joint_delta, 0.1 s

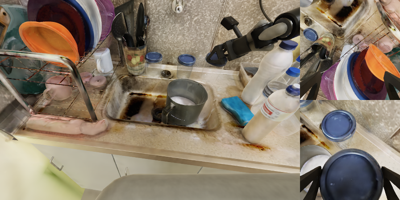R joints -102 41 -112 -70 103 13 -23, 599 -213 163, 57 40 -71, 55 -83 -3, 84. L joints -131 54 -95 -74 24 -47 -83, 439 203 414, 28 -1 -96, -51 85 -16, 89. Torso joints 602. Base. Camera 65 60 462, 70 -2 -72, -1 -100 1

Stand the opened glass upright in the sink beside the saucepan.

R491501498498457475429484 L500500500500500500500501 B500500500
